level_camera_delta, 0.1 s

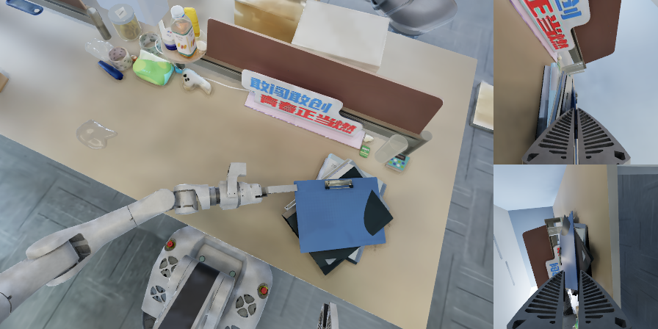R 232 837 -114, 27 25 93, -27 95 -18, 24. L 149 826 233, 97 17 14, 20 -96 -19, 2. Base. Camera 949, 0 93 36, 100 0 0

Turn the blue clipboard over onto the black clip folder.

R500500500500500500501 L500504499500500500498 B500500500
